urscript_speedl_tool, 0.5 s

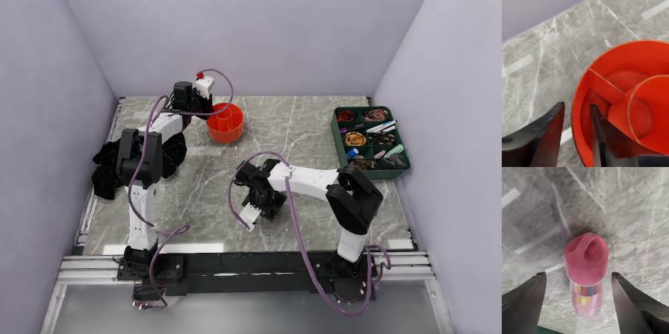R 77 905 389, 1 100 -2, -85 2 52, 63. L -148 849 764, 46 46 76, 86 -1 -52, 26. Camera 956, 2 86 50, 100 -2 0

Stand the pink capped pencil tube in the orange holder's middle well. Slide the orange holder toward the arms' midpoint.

speedl(in_tool([0.000, 0.000, 0.028, -0.01, -0.01, 0.01]), a=5) # right
rq_move(66) # right
speedl(in_tool([-0.012, -0.003, 0.005, 0.00, 0.00, 0.00]), a=5) # left
rq_move(179) # left
